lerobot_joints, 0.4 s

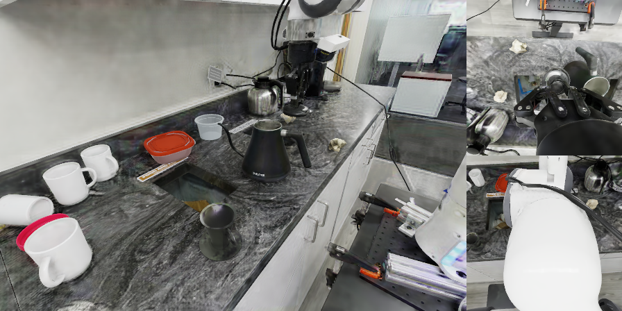R joints 3 -16 -10 -138 -4 122 -9, 445 -65 192, -1 -1 -100, -5 100 0, 37. Camera 143 576 401, 58 -65 -50, -76 -65 -4
{"j1.pos": 2.5, "j2.pos": -15.8, "j3.pos": -10.2, "j4.pos": -138.0, "j5.pos": -3.7, "j6.pos": 122.3, "j7.pos": -8.9, "grip.pos": 42}

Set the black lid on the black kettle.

{"j1.pos": 6.7, "j2.pos": -15.3, "j3.pos": -5.2, "j4.pos": -133.1, "j5.pos": -1.7, "j6.pos": 118.1, "j7.pos": 0.9, "grip.pos": 0}
